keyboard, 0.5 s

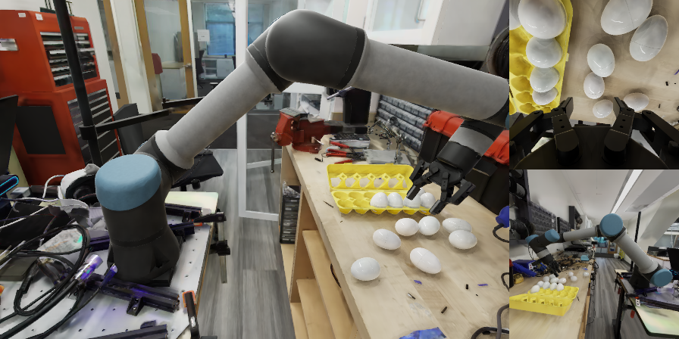R 433 360 568, -47 87 -15, 31 0 -95, 60. Camera 455, 1 44 90, 100 -2 0

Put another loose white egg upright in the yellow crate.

> a3 f11 s3 k1 j2
